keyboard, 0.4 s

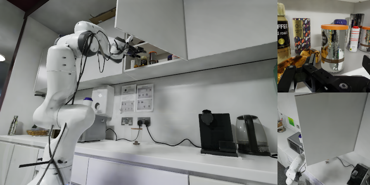R 22 -629 1057, 83 -1 55, 55 1 -83, 88. Camera 130, -1 -26 97, 100 -3 0

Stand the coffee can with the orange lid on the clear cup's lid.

> d1
